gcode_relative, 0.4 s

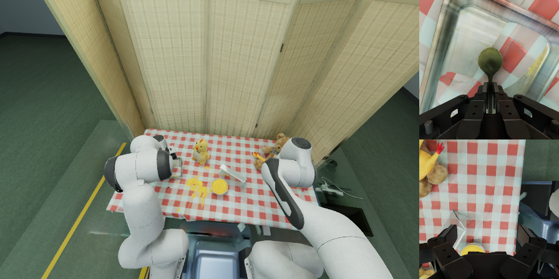R 328 -259 324, 0 0 -100, -100 0 0, 85. L 517 380 39, -1 1 -100, -84 -54 0, 6. Camera -66 60 1113, 63 2 -78, 7 -100 3

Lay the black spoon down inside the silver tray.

T2 G91 G1 X-0.1 Y0.3 Z-6.0 A0.0 B0.0 C0.0 S0.1
